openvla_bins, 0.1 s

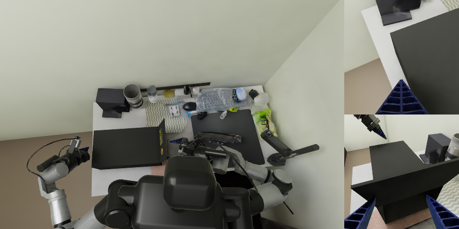R -16 187 1106, -91 -9 41, 25 -91 33, 83. L -483 192 1189, 19 -32 93, 96 27 -10, 0. Camera 1359, 0 -34 -94

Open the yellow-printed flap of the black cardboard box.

117 128 128 128 127 123 202 128 128 128 128 128 128 0
